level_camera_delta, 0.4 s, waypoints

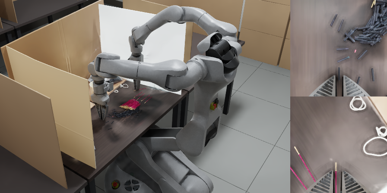R -54 1213 1870, 0 100 0, -38 0 92, 12. L -242 1211 1559, 1 100 0, 83 -1 -56, 10. Camera 1230, 0 56 83, 100 0 0

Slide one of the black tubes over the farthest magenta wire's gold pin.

R498503497500500500501 L500504502500500500501
